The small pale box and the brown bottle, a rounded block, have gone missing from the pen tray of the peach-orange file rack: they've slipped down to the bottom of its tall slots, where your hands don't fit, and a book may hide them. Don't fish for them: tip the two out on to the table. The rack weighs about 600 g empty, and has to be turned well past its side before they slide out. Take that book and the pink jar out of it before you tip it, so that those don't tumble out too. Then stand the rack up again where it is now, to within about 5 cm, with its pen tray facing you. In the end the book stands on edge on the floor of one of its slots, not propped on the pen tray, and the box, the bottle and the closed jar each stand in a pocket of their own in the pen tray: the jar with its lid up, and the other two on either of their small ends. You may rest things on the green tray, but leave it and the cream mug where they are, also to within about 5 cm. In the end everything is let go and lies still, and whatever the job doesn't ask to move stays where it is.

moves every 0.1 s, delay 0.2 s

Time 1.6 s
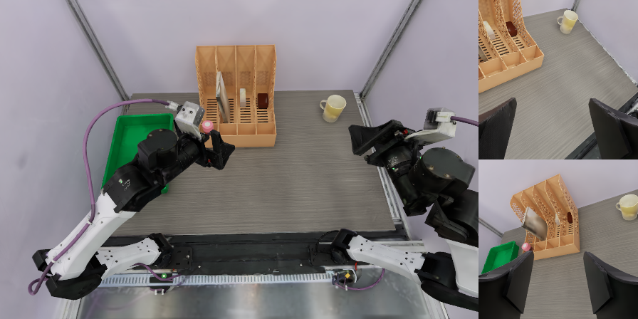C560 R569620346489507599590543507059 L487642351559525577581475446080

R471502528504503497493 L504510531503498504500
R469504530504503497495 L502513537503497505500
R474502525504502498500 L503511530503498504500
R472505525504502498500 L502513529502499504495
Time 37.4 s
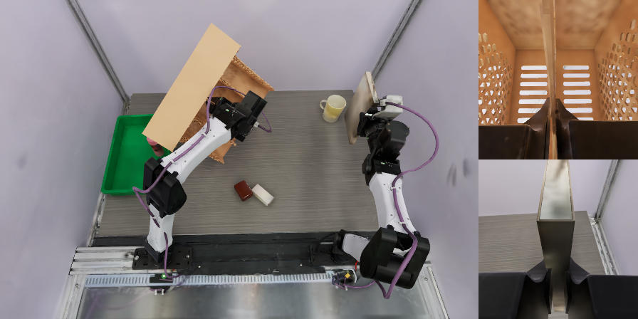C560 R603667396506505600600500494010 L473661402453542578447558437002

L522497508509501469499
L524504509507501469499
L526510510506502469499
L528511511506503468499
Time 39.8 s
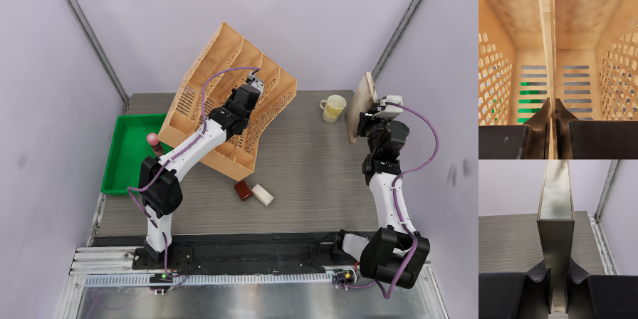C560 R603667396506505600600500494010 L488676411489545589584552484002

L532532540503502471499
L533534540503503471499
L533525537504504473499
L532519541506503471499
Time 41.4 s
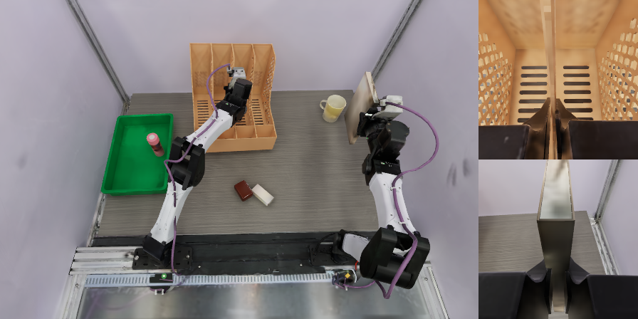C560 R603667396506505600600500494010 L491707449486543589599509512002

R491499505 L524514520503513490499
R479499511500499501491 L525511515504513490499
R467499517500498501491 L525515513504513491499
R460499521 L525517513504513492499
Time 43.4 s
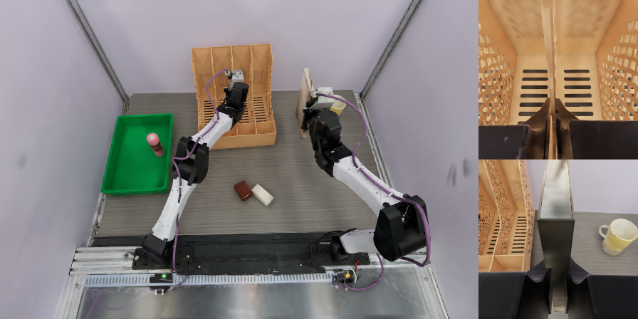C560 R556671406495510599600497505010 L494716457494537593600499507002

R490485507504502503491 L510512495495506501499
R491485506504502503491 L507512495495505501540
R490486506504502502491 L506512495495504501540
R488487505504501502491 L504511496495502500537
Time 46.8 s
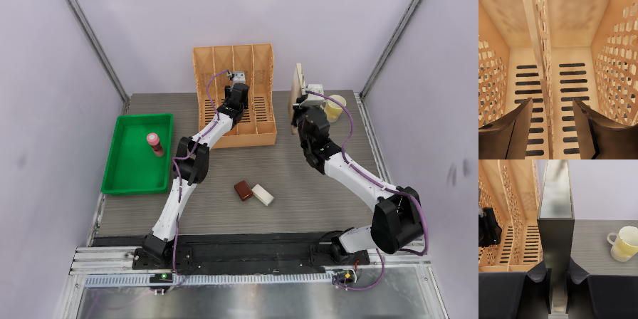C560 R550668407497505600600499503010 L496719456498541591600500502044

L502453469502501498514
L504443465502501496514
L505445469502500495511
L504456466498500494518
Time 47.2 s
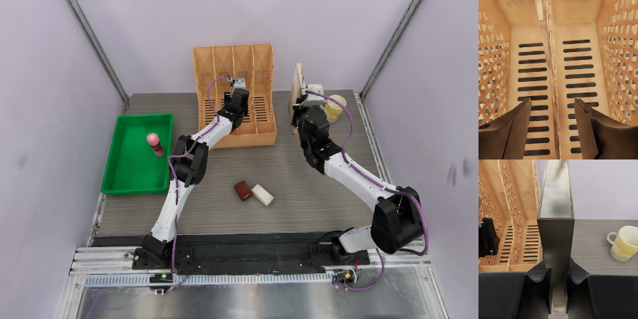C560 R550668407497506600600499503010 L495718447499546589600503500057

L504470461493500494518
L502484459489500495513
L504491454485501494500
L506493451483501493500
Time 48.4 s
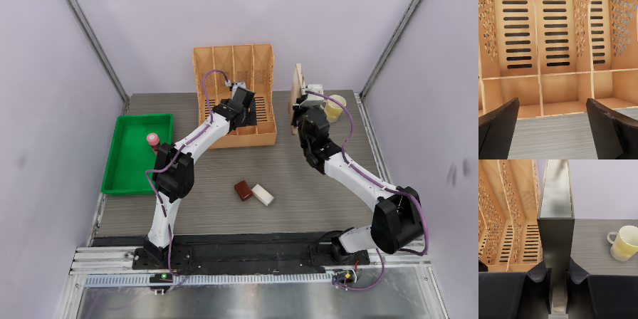C560 R550668407497506600600499503010 L501706414510572569599486501074

L499513453476495493500
L499508461480496494500
L498509457478494494500
L498510453476493494500
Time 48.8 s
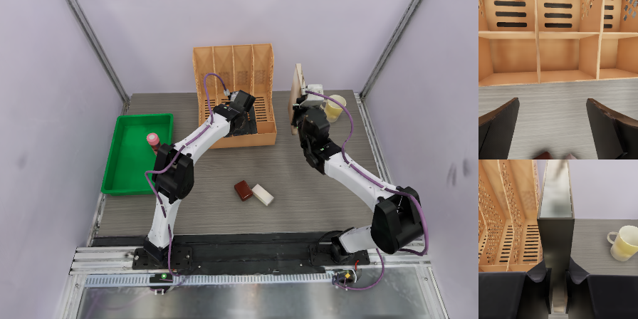C560 R550668407497506600600499503010 L501711403511584553598482507074

L497511447472491494500
L496511443470490495500
L495510440469489496500
L494508440468488497500
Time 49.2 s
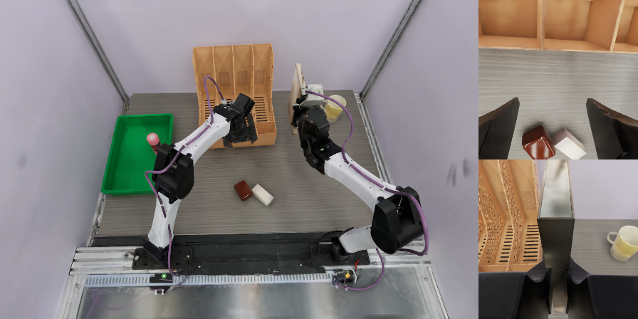C560 R550668407497506600600499503010 L501715393513592537596479518074

R494500502 L494506439467487499500
R488500505500499500491 L493504438466486500500
R474501511500498500491 L493503441467486501500
R462502515500497500491 L494502445469486501500
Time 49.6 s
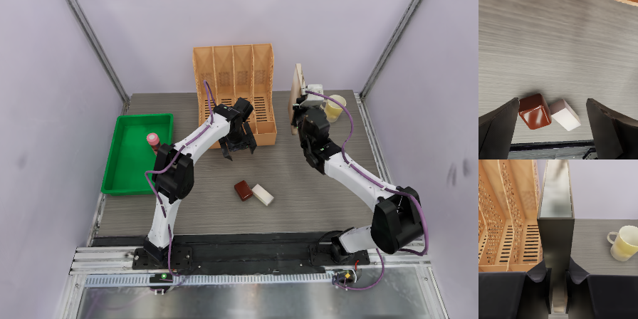C560 R549668407497506600600499503010 L501717381513598515593483532074

R465503514 L494502454474489502500
R466504516 L494506460475490502500
R470502520501500501491 L494510463476492502500
R470499524 L493514465476492502500
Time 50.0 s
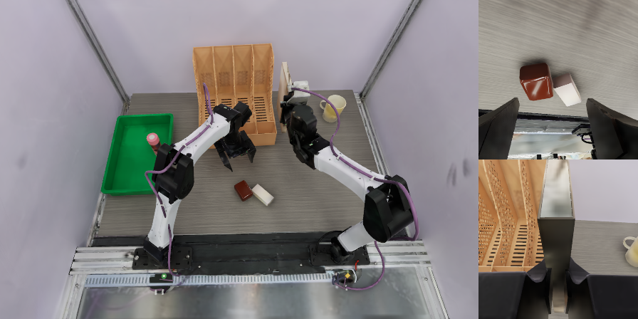C560 R537670411491508599600498509010 L501716372515599499589487544074

R472500530 L493518468476494501500
R476501535 L494521472477494501500
R482500534503501502491 L494520477480495501500
R490500538503502501491 L493518481483495501500
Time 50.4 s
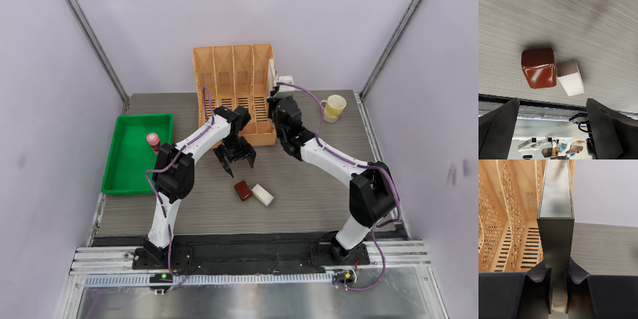C560 R527671420490508599599498510010 L501719366517598486587492548074

R495501540 L492515485485496501500
R497499545 L494513488487497501500
R501505547502501502491 L495511490488497501500
R502513545 L495509490490497501500
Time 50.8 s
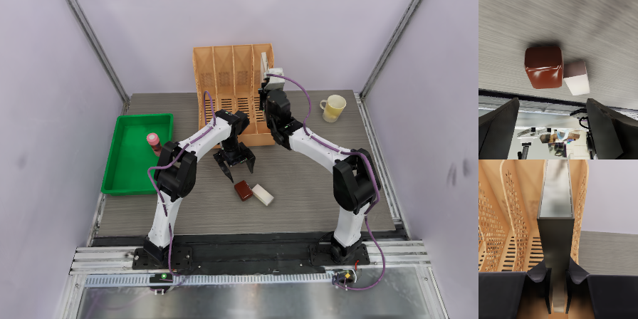C560 R523672432491506599600499509010 L501722364518596479586495550074

R501516534 L495507490491498501500
R500528525499498501491 L494505491491498501500
R500535518499498503491 L494504491491498502500
R500530514500498504491 L494504491491498502500
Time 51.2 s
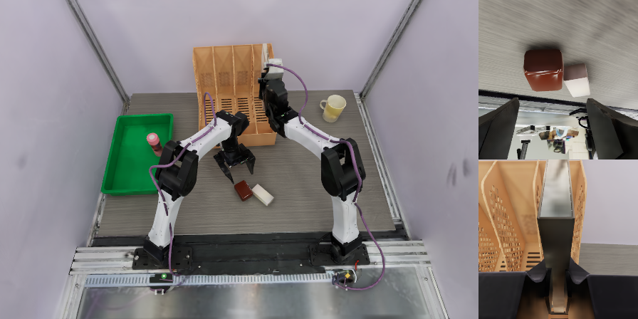C560 R524677444493506600600499507010 L501723364518596478586495551074

R502535511501499506491 L493504491492498502500
R505539507502499506491 L495502492494499502500
R505540504502500506491 L497499494496499501500
R505545502502500506491 L498499495
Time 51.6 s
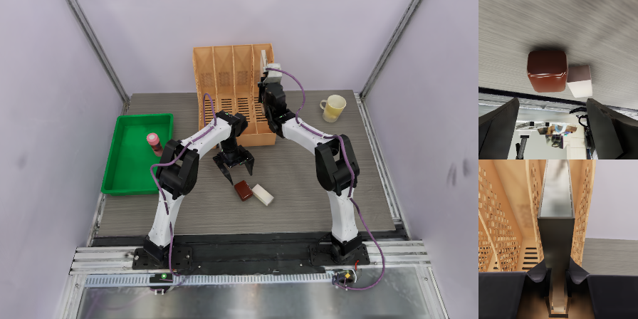C560 R524686447492508599600501508010 L500725363518595473585499552074

R505546502501500506491 L499500497
R504538501502500505491
R504529501502500504491
R503517500503500504491
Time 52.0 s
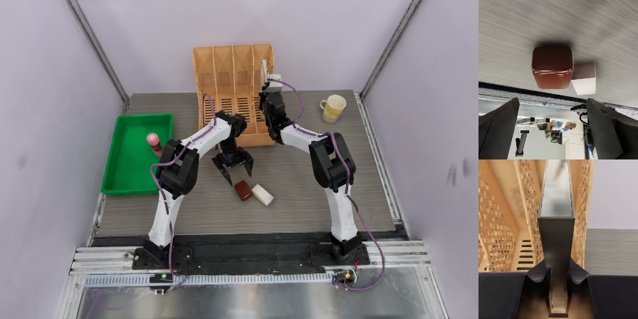C560 R525700448491509599600504508010 L499724361518594471585500552074

R503510500503500504491
R503507499503500503491
R503508499
R503511498
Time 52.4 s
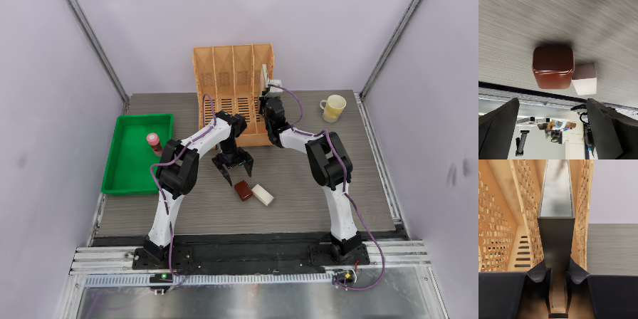C560 R525702448491506599599506508010 L499725361517594471585501552074

R504512498
R504513498499500501535
R504513498499500501535
R503512498499500501531
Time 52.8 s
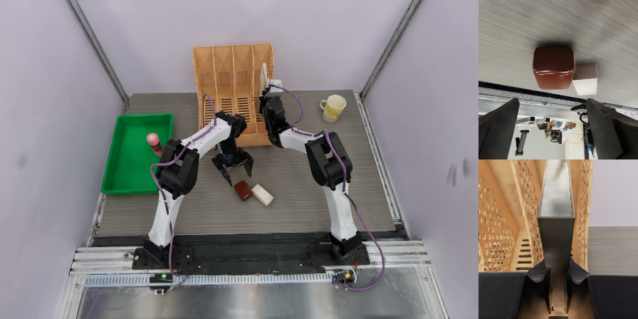C560 R525702448491505599599507508013 L499725361517594471585501553074

R503519497496500498500
R502524496493500497500
R500521497493499497500
R500517498494499497500
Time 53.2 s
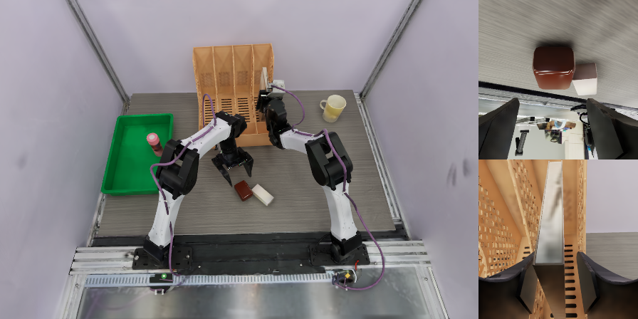C560 R526700448492500600599510508044 L499725361517594471585501553074

R500515494495500497500
R501512490496500498500
R503507479497500498500
R503497470
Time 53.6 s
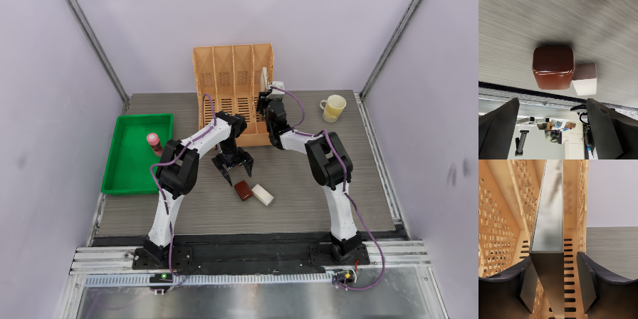C560 R526704447491504599599508509044 L499725361517594471585501553074

R508481462502500501509
R512456461507501503509
R508453471508501504507
R514450477509501504510
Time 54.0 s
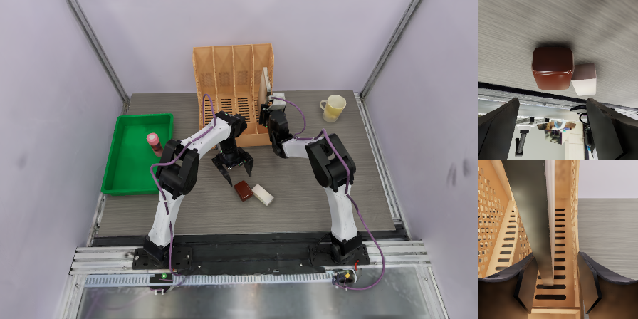C560 R531713436491514599600504509052 L499725361518594471585500553074

R521452480509501504510
R525459479507501503507
R531456485508501504509
R537453493509501504508
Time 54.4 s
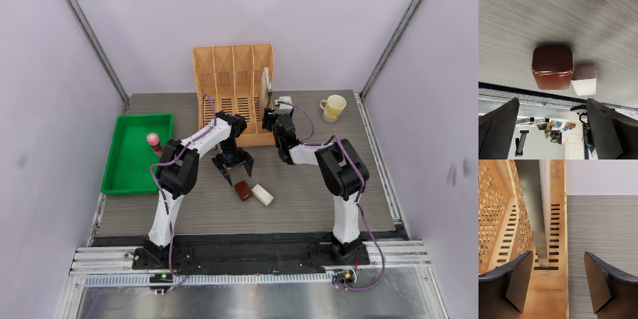C560 R536708428491514599600505509061 L499725361518594471585500553074

R541455494508500503506
R528462496507499503500
R526463496506498502500
R526466496505498501500
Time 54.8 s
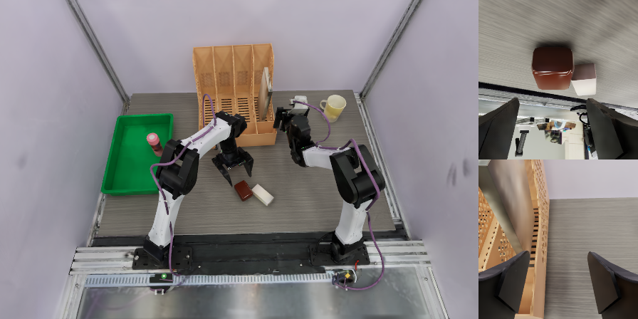C560 R549701427494510599600507506069 L499725361518594471585500553074

R534468495504498501500
R532470496504499501500
R533469496504498500500
R528472495503497500500
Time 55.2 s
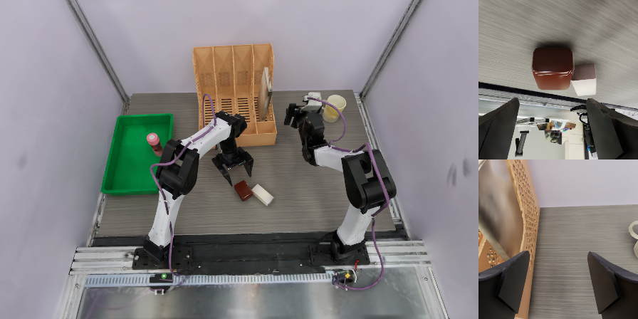C560 R560695427494508599600508505069 L499725361517594471585500553074

R526475494502496499500
R521476495502497499500
R517478495502498499500
R512480495502497499500
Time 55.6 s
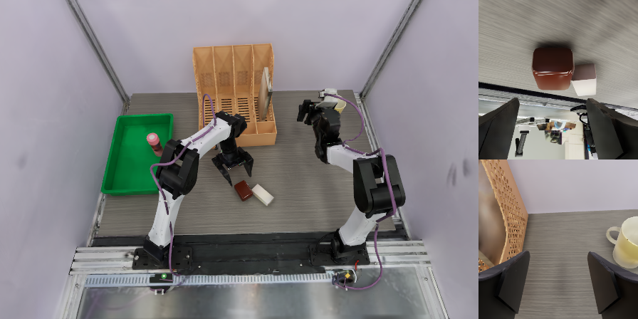C560 R570691427494507600599509506069 L499725361517594471585500553074

R511480496503497499500
R512478496503498499500
R509477496504499499500
R505477496504499499500
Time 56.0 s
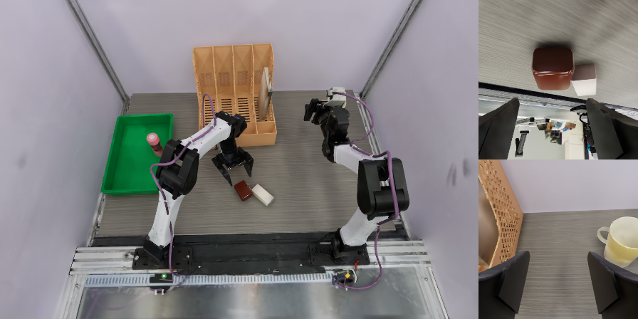C560 R574691426492509599599510507069 L499725361517594471585500553074

R505476497504499499500
R507477497504499499500
R509476498504499499500
R507475498505499499500
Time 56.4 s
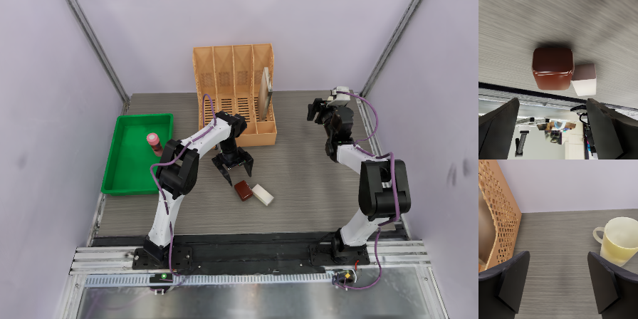C560 R576691426491510599599510507069 L499725361517594471585500553074

R503475498505499499500
R500475499506499499500
R499475499506500499500
R499475499506500498500
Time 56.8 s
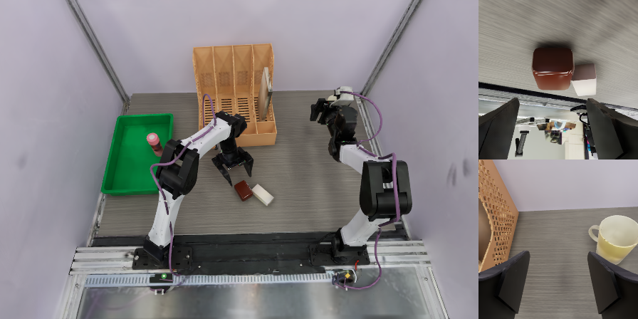C560 R578691426491510599599510508069 L499725361517594471585500553074

R499475499506500498500
R499477499505500499500
R500482500504500499500
R500490502
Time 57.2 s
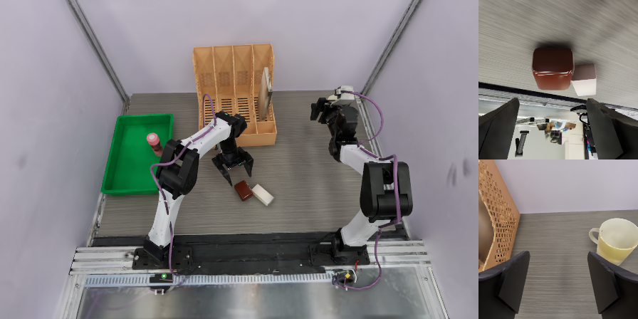C560 R578687425491508599599510508069 L499725361517594471585500553074

R500496503
hold
R501503501
R501504501
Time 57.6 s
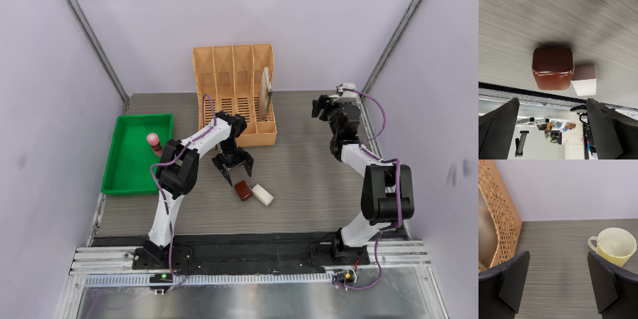C560 R578683425491505599599509509069 L499725361517594471585500553074

R500504500
R499504500
R500503500
R501503501
R500503501
R499503501
R499503501
R500503501
R501503501
R500502501
R500502500
hold
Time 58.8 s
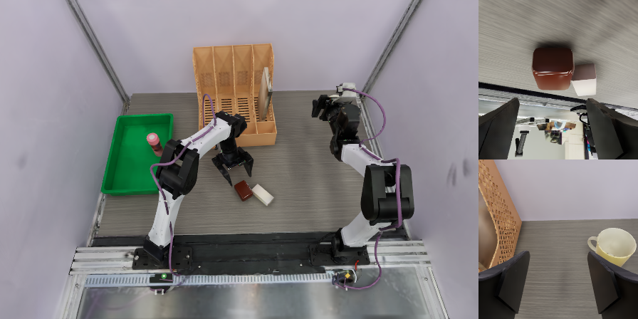C560 R578684425491505599599509508069 L499725361517594471585500553074

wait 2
L500504500
L500508499
L500518499
L500526500
L502531502
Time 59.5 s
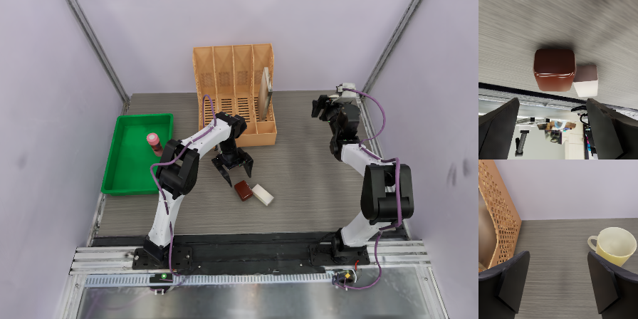C560 R578684425491506599599509508069 L499727360517594470585502553074

L503534503
L504529505
L504526505
L503520505
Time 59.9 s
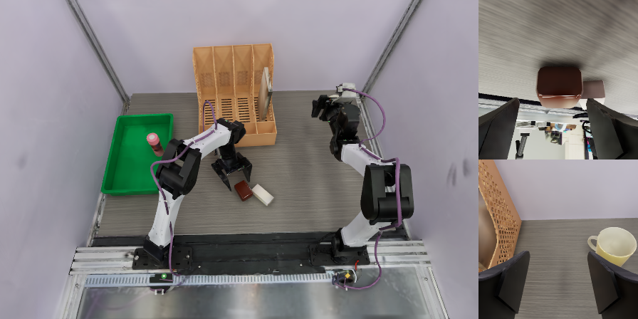C560 R578684425491506599599509508069 L498734359517594471585501553074

L502515503
L502511502
L501510501
L501509500
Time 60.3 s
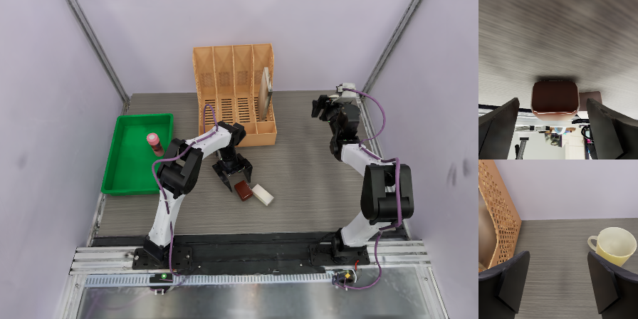C560 R578684425491506599599509508069 L499736361518594472585499553074

L500509500
L500508500499500501460
L500506500499500500460
L500502500500500500460
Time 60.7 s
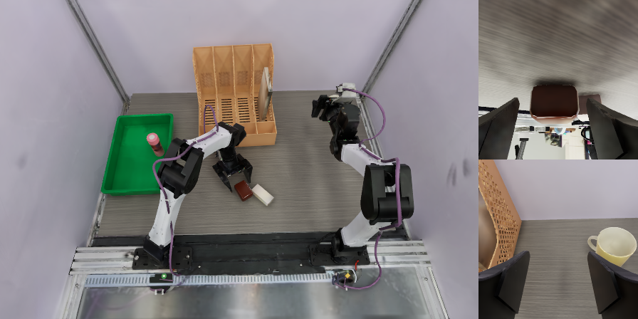C560 R578684425491506599599509508069 L499738361518594471585500553065

L500501500500500500460
L500501500500500500460
L500501500500500500460
L500495500501500501490
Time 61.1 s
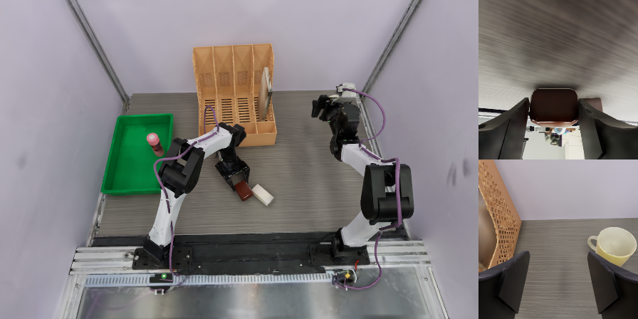C560 R578684425491506599599509508069 L499738361518594471585500553051

L500488501503500501490
L500475503506501502490
L499462505510501503490
L498450511516503503490
L498439517522506501490
L498438524526509498490
L497443527528511496490
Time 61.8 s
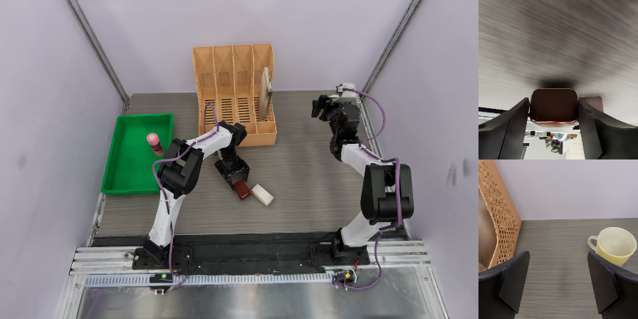C560 R578684425491506599599509508069 L498734362513597479586500551051

L495450529528513496490
L495455533530515495490
L495457535531515496490
L495457537533515496490
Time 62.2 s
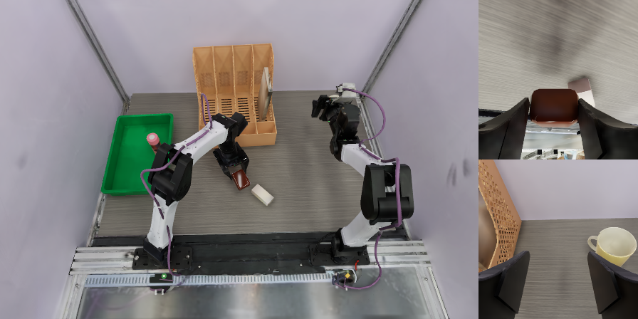C560 R578684425491506599599509508069 L496722368513599499590489542051

L493458537534514497490
L492459539534513498490
L490458541535512499490
L490457544536511500490
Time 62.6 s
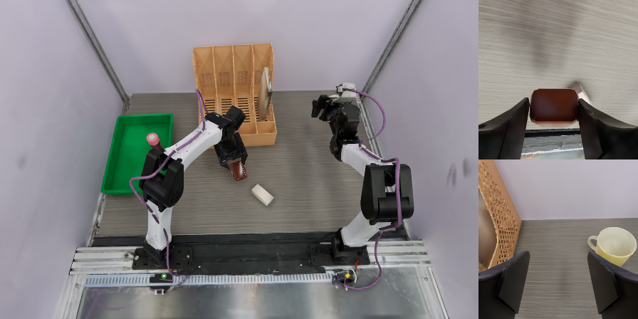C560 R578684425491506599599509508069 L495716375516597520594479526051

L488455544538510500490
L488451544539509501490
L487446543540507501490
L487440544540506502490
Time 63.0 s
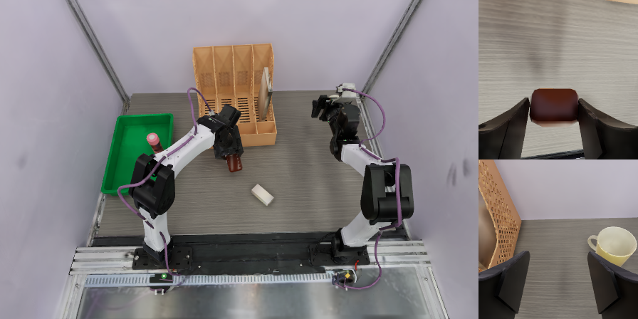C560 R578684425491506599599509508069 L491712382517589542597477511051

L485436543541504502490
L482433541541503503490
L479430538541501504490
L477426535541500505490
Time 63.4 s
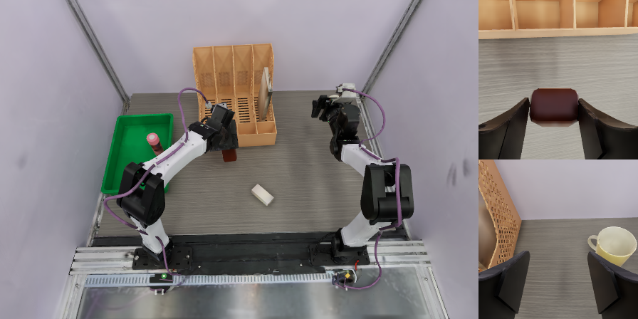C560 R578684425491506599599509508069 L487704390516576563598480499051

L484434529534499502490
L482434526533498502490
L479434524533496503490
L475442526531495504490
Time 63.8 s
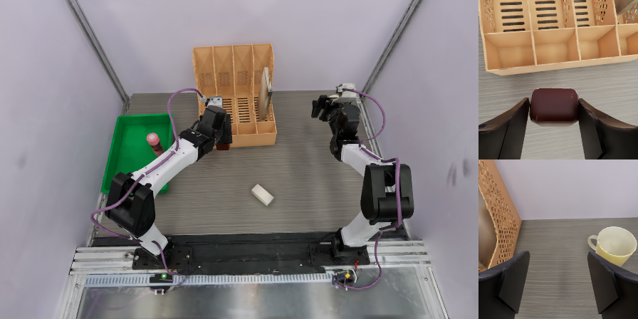C560 R578684425491506599599509508069 L482695395514559579599487493051

L473445528529493504490
L476459534522492503490
L478473537516492502490
L483485537511493502490
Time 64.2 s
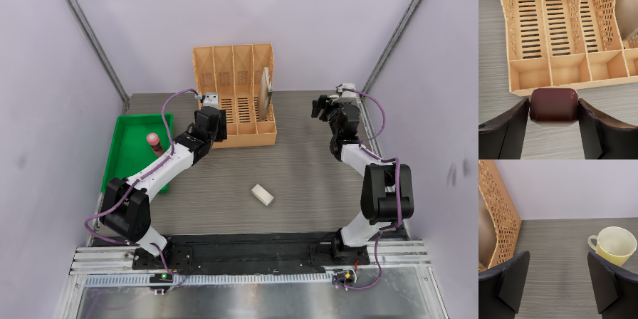C560 R578684425491506599599509508069 L475690400507547588600495495051

L487494536507494502490
L491489533507495501490
L495474528510496499490
L496467526512496498490
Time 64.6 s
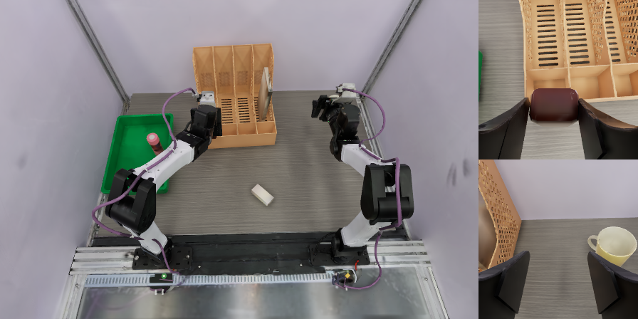C560 R578684425491506599599509508069 L470699406500550586600500500051

L496467525512496498490
L496470525511497498490
L496473524511497498490
L496472523510497498490
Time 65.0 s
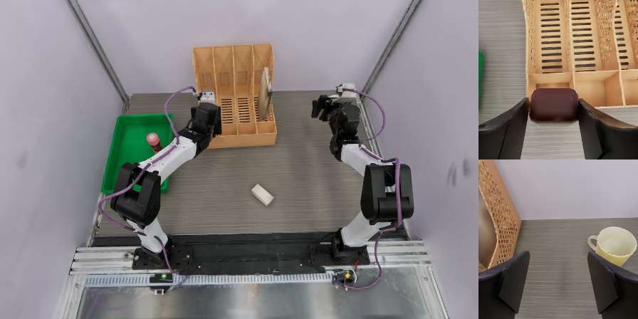C560 R578684425491506599599509508069 L469700410497551586600501502051

L498469521511498498490
L499468521511498498490
L498469521511498498490
L497470521511497498490
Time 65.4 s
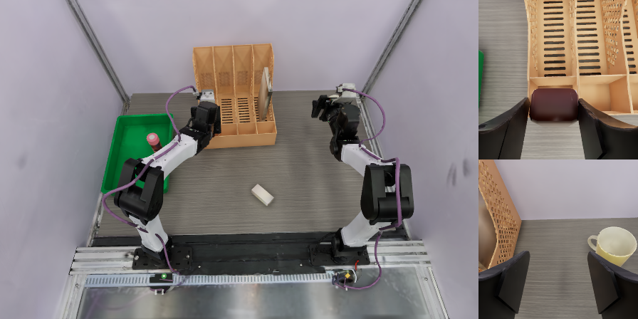C560 R578684425491506599599509508069 L468702412496552585600502504051

L498469519511498498490
L498467518511498498490
L499464517512498498490
L499464517512498498490
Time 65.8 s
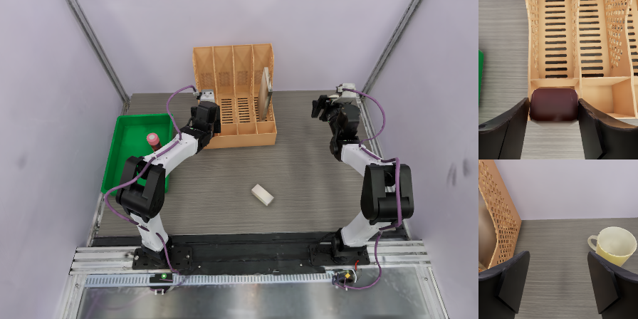C560 R578684425491506599599509508069 L468704413495553585600502504051

L499464516512498498490
L499465516512498498490
L499468515511499498490
L499475510508499498490
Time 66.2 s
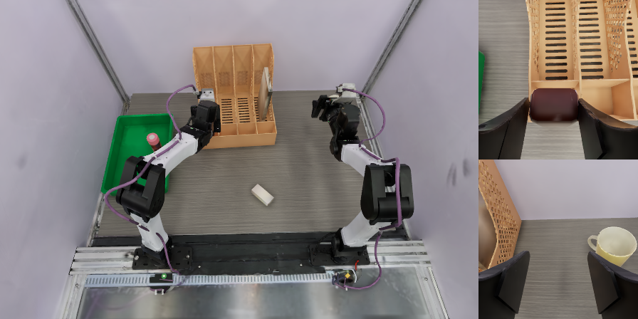C560 R578684425491506599599509508069 L468701414495550586600502505051

L500485505505500499490
L500492500
L501496498
L501497498
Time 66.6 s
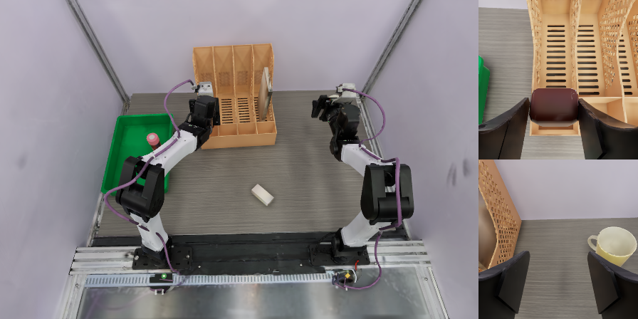C560 R578684425491506599599509508069 L468696418494544590600500506051

L501498497
L501498497
L501498497
L501499497
L500500498
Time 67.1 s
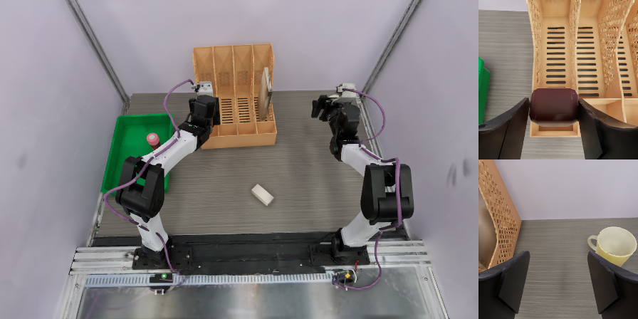C560 R578684425491506599599509508069 L468695418494543590600500506051

L501503498
L501505498
L501505498
L501505498
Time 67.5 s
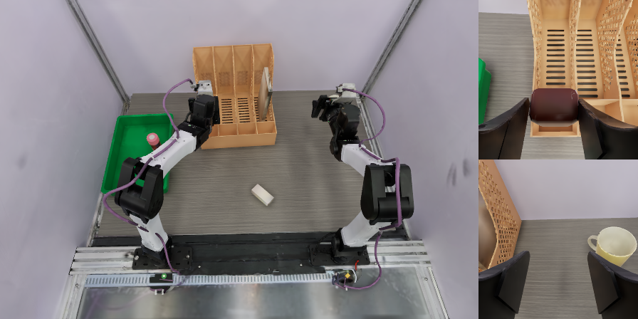C560 R578684425491506599599509508069 L467694417495542590600500506051

L501505498
L501505498
L500505499
L500504499
L500504499
L501503499
L501506499
L500507500
